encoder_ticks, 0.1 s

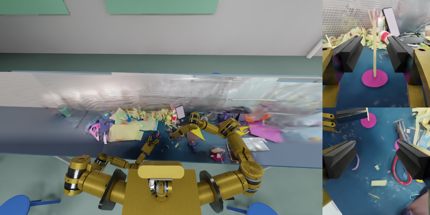R joints -24 69 35 -99 55 94 27, 437 -73 140, 30 35 -88, 77 -64 1, 62. L joints 56 74 17 -73 64 74 -127, 486 48 75, 87 -49 -2, -49 -87 0, 38. Camera -126 -10 1211, 64 2 -77, 1 -100 -2
1772,2835,2446,922,2671,3121,2355,62,2682,2889,2244,1220,2778,2887,601,38

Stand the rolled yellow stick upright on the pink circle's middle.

1770,2842,2444,925,2667,3120,2360,63,2682,2889,2244,1220,2778,2887,600,40
